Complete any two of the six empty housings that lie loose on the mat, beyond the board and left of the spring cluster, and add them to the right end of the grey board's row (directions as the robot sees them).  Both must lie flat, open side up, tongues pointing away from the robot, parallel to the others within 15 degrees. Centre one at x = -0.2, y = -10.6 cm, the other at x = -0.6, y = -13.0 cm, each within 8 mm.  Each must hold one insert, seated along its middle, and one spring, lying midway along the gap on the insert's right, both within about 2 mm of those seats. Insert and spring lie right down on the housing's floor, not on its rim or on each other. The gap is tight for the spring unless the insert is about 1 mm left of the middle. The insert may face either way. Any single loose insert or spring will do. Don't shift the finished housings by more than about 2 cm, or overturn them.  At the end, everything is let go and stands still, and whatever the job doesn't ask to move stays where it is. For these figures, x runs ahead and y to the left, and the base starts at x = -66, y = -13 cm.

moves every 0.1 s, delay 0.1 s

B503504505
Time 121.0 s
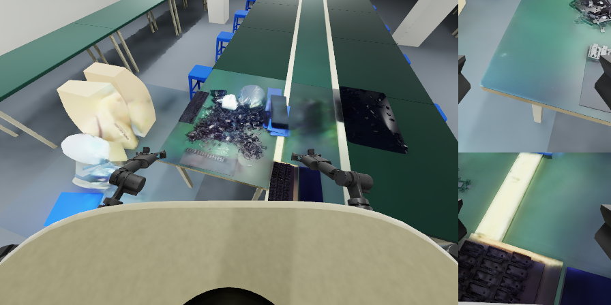C558 R602692371499567574600499502079e606636236 L395690372498565576600503501078e393636237 E500558

R503500500 B507507508
R504501500 B510511510
R503501500 B513513511
R502500500 B514514512
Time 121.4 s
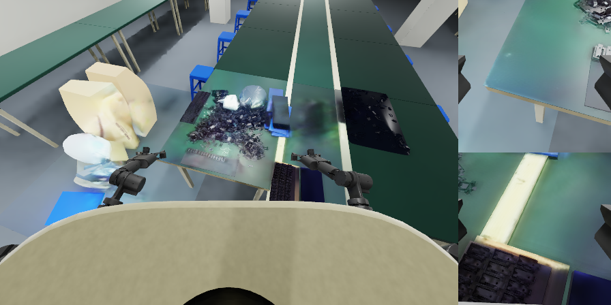C557 R600691371498567574600499503079e606635236 L393688371497565576600503502078e392635235 E500558

R502500501 B514514512
B514514512
B514513512
B514513512
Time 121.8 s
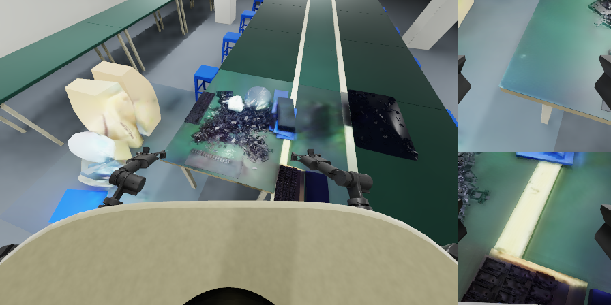C557 R599690375499567574600499502079e604634240 L392687376497565576600503501078e390634240 E500558

B514513512
B514514512
B514514512
B514514513
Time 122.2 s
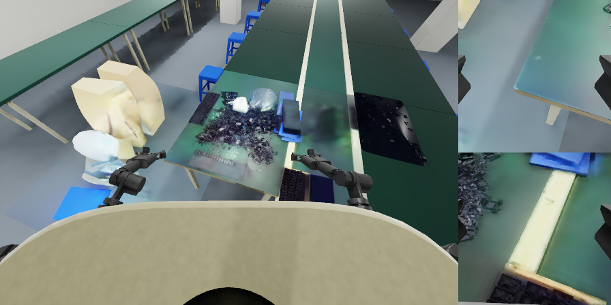C557 R600692372499567574600499502079e604636237 L393689374498565576600503501078e390636238 E500558

B514514513
B514514512
B514513512
B514513512
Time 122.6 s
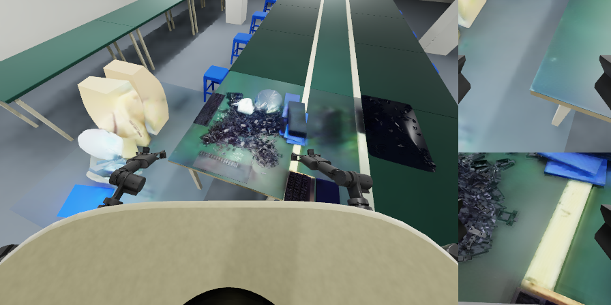C558 R596693370498567574600499504079e603637235 L389691368496565576600503503078e389638232 E500558

B514513512
B514514513
B514514513
B514514513
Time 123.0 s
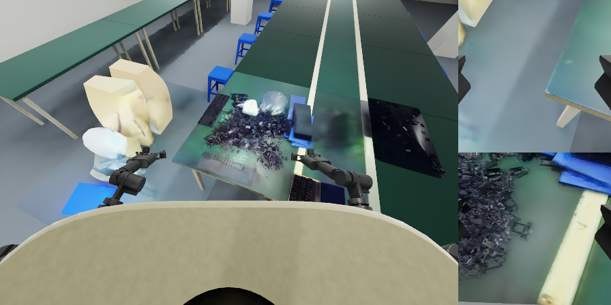C558 R605691373499567574600499502079e610636238 L398689374497565576600503501078e396636238 E500558

B514514512
B514513512
B514513512
B514513512
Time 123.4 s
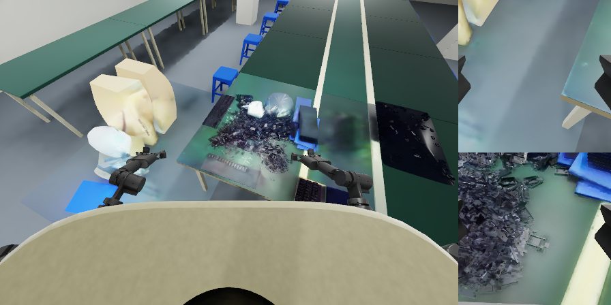C557 R600692372499567574600499502079e603636237 L392690374498565576600503501078e390637238 E500558

B514514512
B514514512
B514514512
B514514512
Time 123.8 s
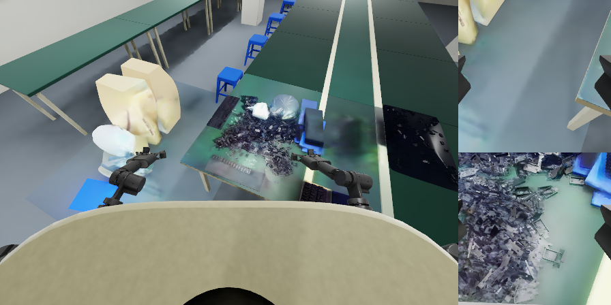C557 R599691370498567574600499503079e605635235 L392689369497565576600503502078e391636234 E500558

B514513513
B514513513
B514513513
B514513512
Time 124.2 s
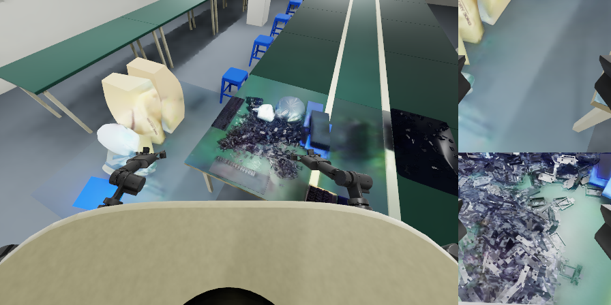C558 R601693370499567574600499502079e605637236 L394690373498565576600503500078e392637237 E500558

B514514512
B514514512
B514514512
B514513512
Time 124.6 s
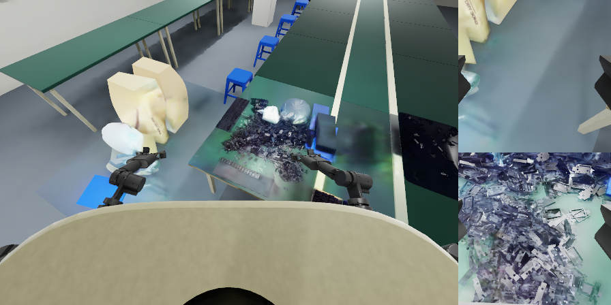C557 R605693369499567574600499502079e610638234 L398691369497565576600503501078e397638233 E500558

B514513513
B514513513
B514513513
B514514512
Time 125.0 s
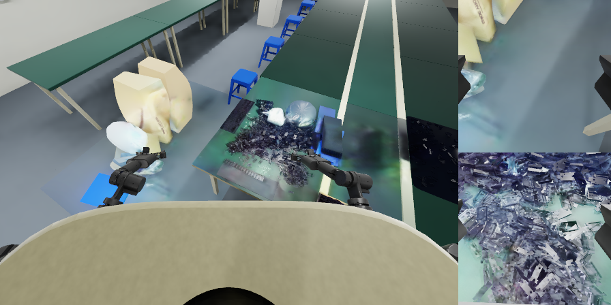C557 R598691374498567574600499503079e604635240 L391689373497565576600503502078e390635238 E500558

B514514512
B514514512
B514513512
B514513512
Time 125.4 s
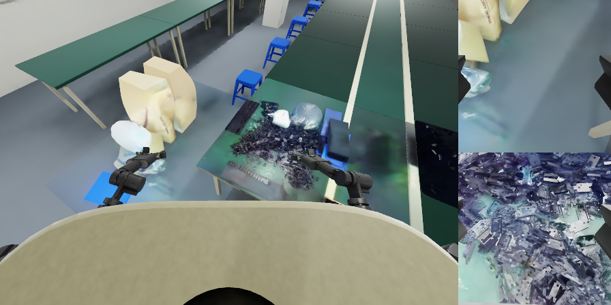C557 R597694371499567574600499502079e601638237 L390691374498565576600503500078e387638238 E500558

B514513512
B514513513
B514513513
B514513513
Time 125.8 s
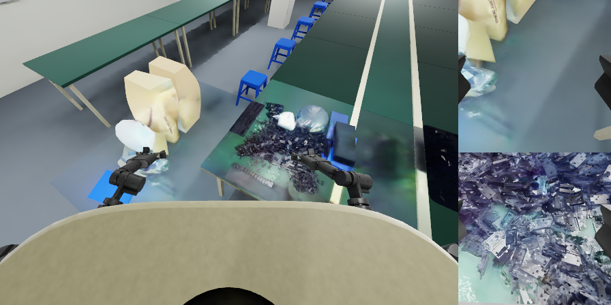C558 R601692373498567574600499503079e607637238 L394690371496565576600503502078e394637236 E500558

B514513512
B514514512
B514514512
B514514512
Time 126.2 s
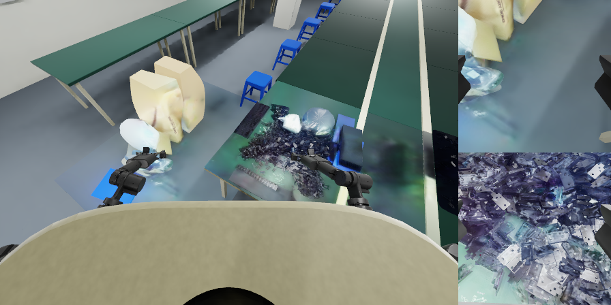C557 R603691375498567574600499503079e609635240 L396688375497565576600503502078e395635239 E500558

B515513512
B514513512
B514513513
B514513513
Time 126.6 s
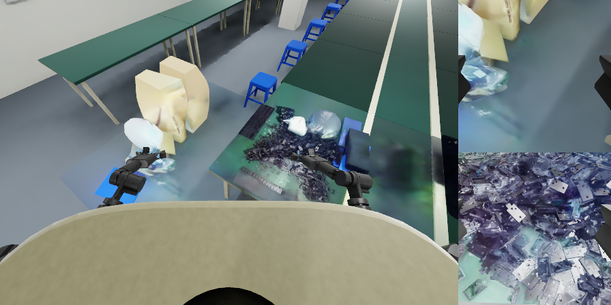C558 R601693371498567574600499503079e607637237 L394690371497565576600503502078e393637235 E500558

B514513513
B514513512
B514513512
B514513512
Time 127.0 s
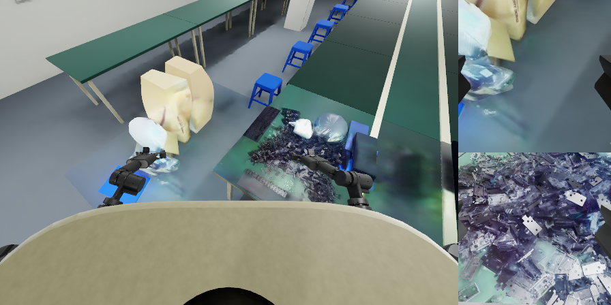C557 R603691375498567574600499503079e609635240 L396689374497565576600503502078e396636238 E500558

B514513512
B514513512
B514513512
B515513512
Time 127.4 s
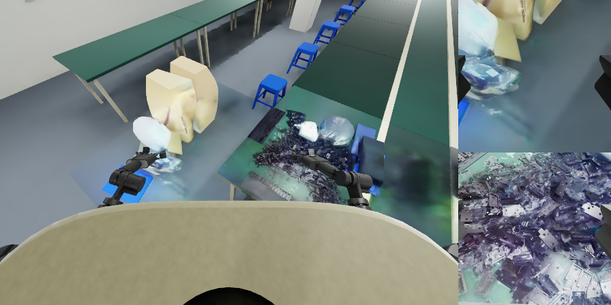C557 R602690373499567574600499502079e607635238 L395688375498565576600503501078e393635239 E500558

B515513513
B515513513
B514514513
B514514513
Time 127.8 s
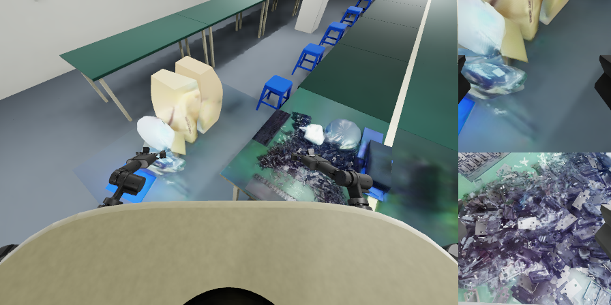C557 R606693375499567574600499502079e611637240 L399690375497565576600503501078e397637239 E500558

B514513512
B511510509
B507506505
hold
